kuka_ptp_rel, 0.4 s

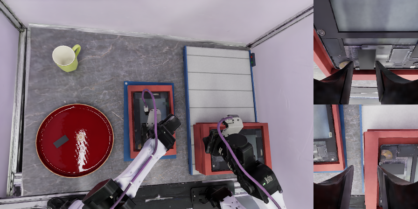R joints 24 73 73 -59 14 21, 270 -209 203, 56 0 -83, 1 -100 0, 39. L joints -47 123 97 -63 -2 -50, 253 3 37, 3 1 -100, 4 -100 -1, 36. Camera 307 171 900, 13 -23 -96, -1 -97 23

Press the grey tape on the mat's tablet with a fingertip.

R: GRIP(39.5)
L: PTP_REL {A1 -0.53, A2 -0.35, A3 6.49, A4 -4.58, A5 0.47, A6 -0.90}
L: GRIP(34.7)
